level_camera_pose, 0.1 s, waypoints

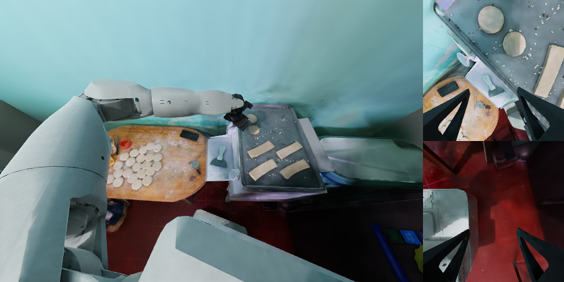R 397 1162 -243, 12 94 33, 94 0 -34, 89. L 146 571 467, 24 94 23, 69 0 -72, 89. Base. Head 18 58. Camera 925, -1 85 53, 100 1 0
R599791189512594533594500466089 L537643367524594523569500428089 B500500500 E500500

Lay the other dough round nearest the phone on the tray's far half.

done
